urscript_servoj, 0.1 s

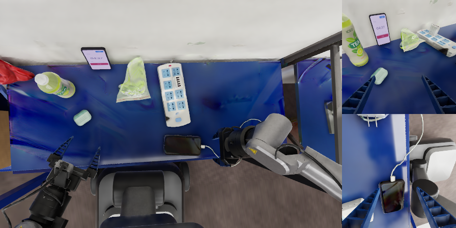R joints -39 -86 65 -119 96 -61 -134, 194 -268 87, -20 18 -96, -98 3 21, 69. L joints 52 27 -12 -128 -70 -14 12, 218 187 118, 84 -36 -41, -39 -92 1, 90. Camera 297 -15 870, 3 -12 -99, 0 -99 12
servoj([-0.6847, -1.4934, 1.1302, -2.0771, 1.6675, -1.0644, -2.3472]) # right
rq_move(80) # right
servoj([0.9148, 0.4768, -0.2125, -2.2324, -1.2186, -0.2402, 0.2093]) # left
rq_move(28) # left

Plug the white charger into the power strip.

rq_move(78) # right
servoj([0.9360, 0.4771, -0.1953, -2.2377, -1.2287, -0.2383, 0.1985]) # left
rq_move(24) # left
